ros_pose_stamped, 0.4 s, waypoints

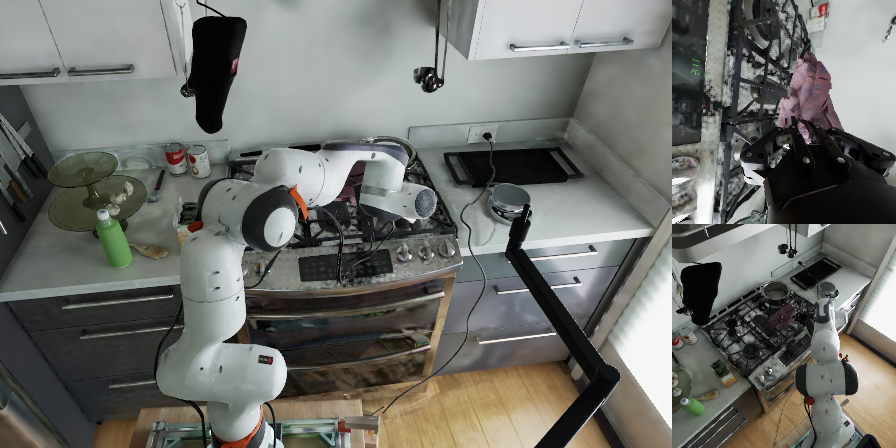R 620 -331 206, 79 34 -50, 47 19 86, 19. Camera -508 -210 1044, 76 -2 -65, -2 -100 0
pose: {position: {x: 0.6197, y: -0.3306, z: 0.2057}, orientation: {x: 0.480, y: 0.722, z: 0.417, w: 0.271}}
gripper: {position: 0.0189}

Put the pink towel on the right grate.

pose: {position: {x: 0.7213, y: -0.4660, z: 0.2020}, orientation: {x: 0.651, y: 0.570, z: 0.329, w: 0.377}}
gripper: {position: 0.0001}
